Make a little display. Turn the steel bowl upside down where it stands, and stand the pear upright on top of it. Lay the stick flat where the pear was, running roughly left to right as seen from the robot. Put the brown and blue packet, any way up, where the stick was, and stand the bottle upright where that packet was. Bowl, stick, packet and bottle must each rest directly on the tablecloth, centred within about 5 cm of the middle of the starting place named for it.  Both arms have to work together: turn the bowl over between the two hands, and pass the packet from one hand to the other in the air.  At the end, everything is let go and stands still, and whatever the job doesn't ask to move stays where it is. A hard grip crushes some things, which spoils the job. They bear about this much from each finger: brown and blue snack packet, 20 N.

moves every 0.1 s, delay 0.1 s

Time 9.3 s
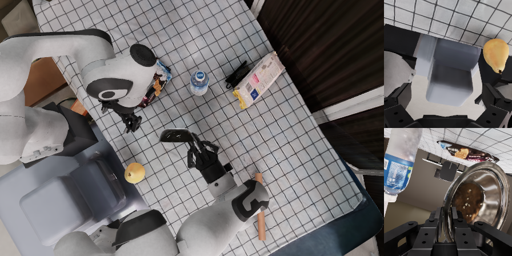C585 R500802272447505585423539449011e482693198 L440781281463585461575503434085e360670284

R503505495518498475490 L480512497492495503500
R503507494520499473490 L490509501496496500500
R503506495525499463490 L497503497499497501500
R502505496518499474490 L496505497499498502500
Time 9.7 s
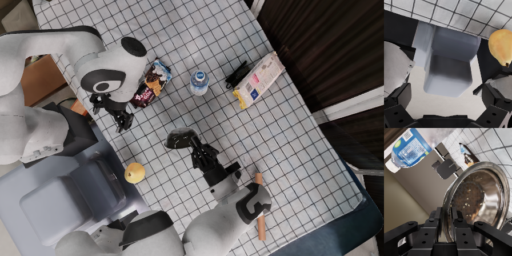C585 R502804269447503584454583468011e485695197 L433783281463579452578499438085e358670285

R503506495517499477490 L499506499
R503505496522499469490 L503503499
R503506496516500477490 L502503499
R501507497509500488490 L502503499
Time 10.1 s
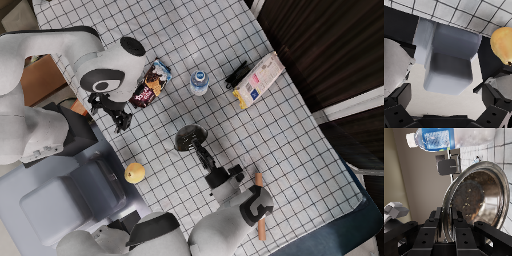C585 R503806267446501584492600494011e488698196 L432784280462579451579500438085e358670285

R500507500504499495490 L501503499
R500509502 L501502499
R500509501
R500507501
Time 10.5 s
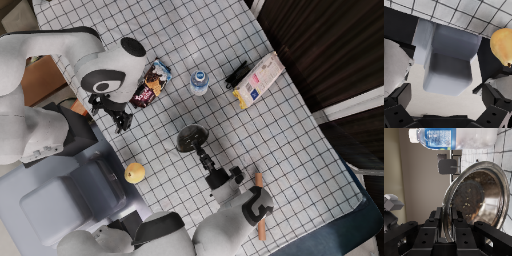C585 R503808267446500584499600499011e490700196 L432785280462579451579500439085e358670285

R500503501501500499514
R500502501
R502503497498500498500
R504503495495501497491
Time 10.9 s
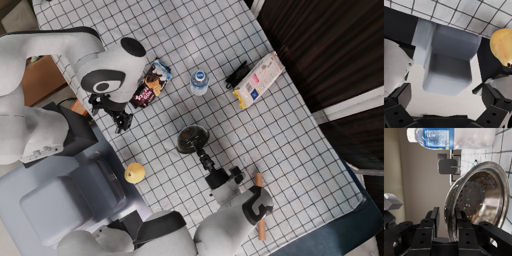C585 R503810267446500584500600500019e491701196 L432785280462579451579500439085e358670285

R507504490490501494506
R506504488488500492509
R506507488486499491527
R505509490486500492517
